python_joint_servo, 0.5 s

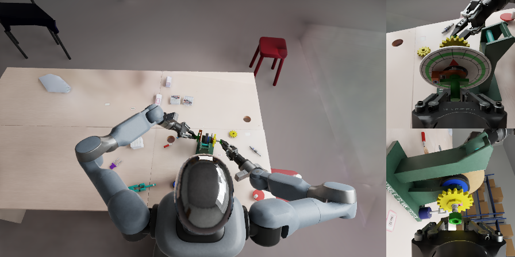R joints -14 21 -68 108 -19 -10 34, 483 -140 116, 80 58 -16, 22 -3 97, 23. L joints -16 -48 61 -80 -38 7 55, 513 17 117, -3 -70 -71, -98 17 -12, 18. Camera -116 27 1247, 52 0 -85, 2 -100 1
right.servo_j([-0.246, 0.375, -1.181, 1.885, -0.331, -0.167, 0.592])
right.gripper.move(0.023)
left.servo_j([-0.275, -0.838, 1.063, -1.388, -0.668, 0.120, 0.966])
left.gripper.move(0.018)

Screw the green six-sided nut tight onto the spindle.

right.servo_j([-0.239, 0.391, -1.179, 1.886, -0.328, -0.170, 0.571])
right.gripper.move(0.000)
left.gripper.move(0.000)
